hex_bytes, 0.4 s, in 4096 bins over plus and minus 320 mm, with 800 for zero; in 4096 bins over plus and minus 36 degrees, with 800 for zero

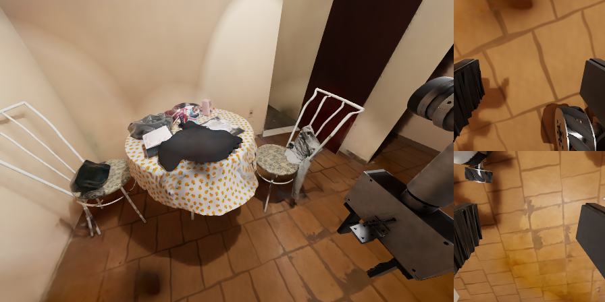R 284 363 139, 0 100 0, -15 0 99, 72. L -447 908 48, 0 97 23, 100 1 -4, 72. Base. Camera 510, 0 60 80, 100 0 0

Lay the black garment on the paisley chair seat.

80080080080080080000080080080080080080000286F7BB852
